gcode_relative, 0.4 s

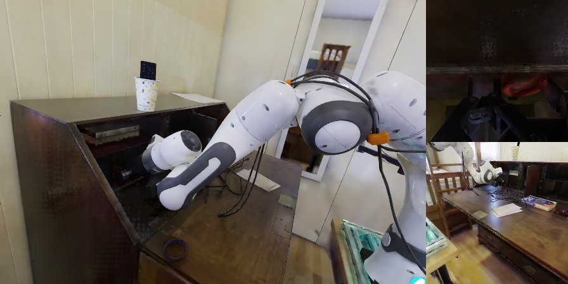R 861 63 12, 76 -10 -64, 12 99 0, 57. Camera 366 587 421, 31 -90 -32, -91 -38 17

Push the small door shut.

G91 G1 X-6.8 Y1.1 Z8.6 A0.0 B0.1 C0.1 S57.0
